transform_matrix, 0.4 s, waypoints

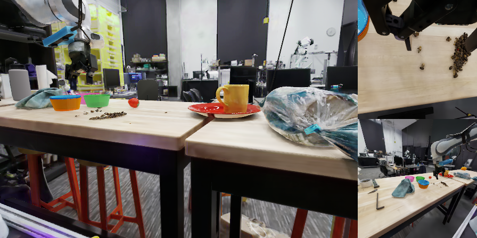R 394 60 101, -29 -22 -93, -8 -96 25, 89. Camera -183 -552 144, 91 37 -21, 38 -93 -1
matrix: 0.954 -0.078 -0.289 0.394 -0.145 -0.965 -0.220 0.060 -0.261 0.252 -0.932 0.101; gripper: 0.089

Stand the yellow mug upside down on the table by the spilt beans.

matrix: 0.960 -0.206 -0.190 0.417 -0.248 -0.941 -0.231 0.005 -0.131 0.269 -0.954 0.111
